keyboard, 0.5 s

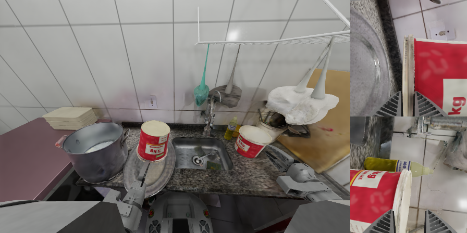R 516 452 349, 1 12 99, -10 -99 12, 40. L -146 481 292, 7 16 99, 22 -97 14, 14. Base. Camera 774, 0 54 84, 100 1 0

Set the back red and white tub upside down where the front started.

R> d13 f14 w12 i4 e2 j3 z2 L> a22 f44 s5 k8 q4 l10 x14
